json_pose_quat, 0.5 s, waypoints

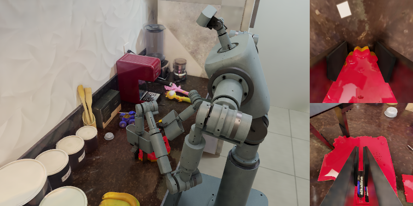R 329 126 71, 64 37 -68, 50 -87 0, 6. L 360 220 14, 0 1 -100, 96 -30 0, 47. Camera -27 995 948, 31 -77 -56, -93 -37 0
{"right": {"position": [0.329, 0.126, 0.071], "rotation": [0.103, -0.884, -0.237, -0.389], "gripper": 0.006}, "left": {"position": [0.360, 0.220, 0.014], "rotation": [0.002, -0.805, -0.593, -0.001], "gripper": 0.047}}

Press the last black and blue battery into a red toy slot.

{"right": {"position": [0.327, 0.124, 0.065], "gripper": 0.000}, "left": {"position": [0.360, 0.217, 0.016], "rotation": [0.001, -0.805, -0.594, 0.001], "gripper": 0.003}}
